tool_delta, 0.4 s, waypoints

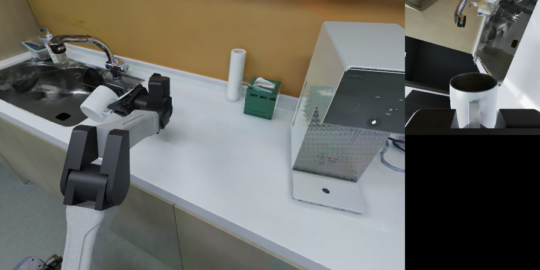R -289 404 609, -86 9 51, 22 95 21, 11. Camera 544, 0 65 76, 100 0 0

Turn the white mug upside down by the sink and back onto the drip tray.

R503504464490524441489
